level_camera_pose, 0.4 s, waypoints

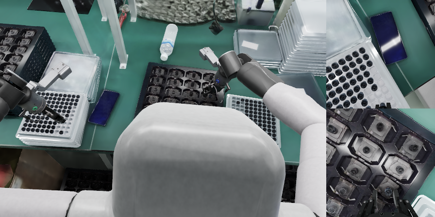R 196 854 594, -9 97 21, 94 1 34, 31. L -372 775 426, 12 98 17, 83 0 -55, 13. Camera 903, 0 85 52, 100 0 0
R549714398491597521594501534031 L407694357512598517583500445013

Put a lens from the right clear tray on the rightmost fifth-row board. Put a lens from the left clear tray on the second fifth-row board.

R551713398480597513553500585026 L407694357512598518583500445009
